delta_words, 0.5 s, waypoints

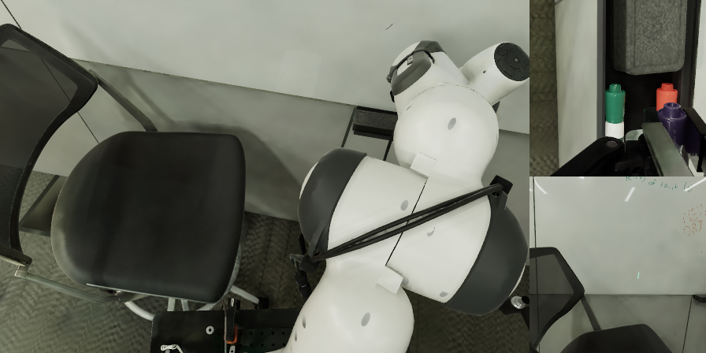R 390 808 577, -4 94 34, 18 -33 93, 17. Camera 992, 1 89 46, 100 -1 0

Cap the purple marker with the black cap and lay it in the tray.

R right 17 down 7 away 3 tipaway 1 cw 1 tipleft 1 close 17
